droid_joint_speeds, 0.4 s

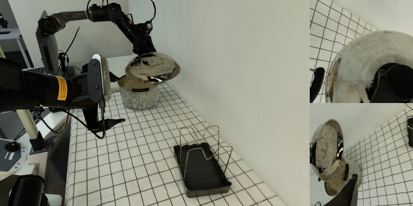R joints 2 41 -44 34 45 14, 233 -208 304, 77 40 -50, -8 -71 -70, 100. L joints -15 96 -96 -31 53 -28, 421 81 309, 49 -58 -65, 16 -68 72, 36. Camera 200 -592 534, 28 79 -54, 94 -33 0

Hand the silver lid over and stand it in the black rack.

[-0.25, 0.31, -0.32, 0.33, 0.18, 0.01, 0.00, -0.23, 0.15, -0.06, -0.17, -0.28, -0.27, 1.00]
